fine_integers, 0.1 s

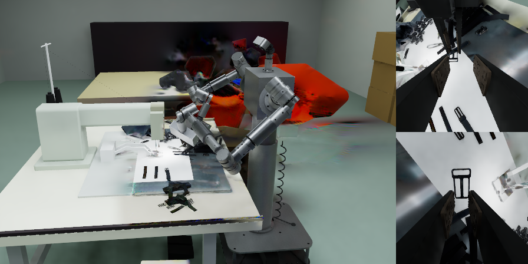R 379 -65 88, 45 11 -89, 77 -56 31, 18. L 388 1 124, -15 -66 -74, -77 54 -33, 34. Camera 504 1777 839, -9 -93 -34, -99 10 0
37908,-6479,8834,25856,14060,6936,1796,38785,112,12363,10514,-23613,8037,3357

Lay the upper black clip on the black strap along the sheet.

36934,-5041,8921,25604,14256,7356,1514,38799,118,12348,10520,-23607,8039,3370
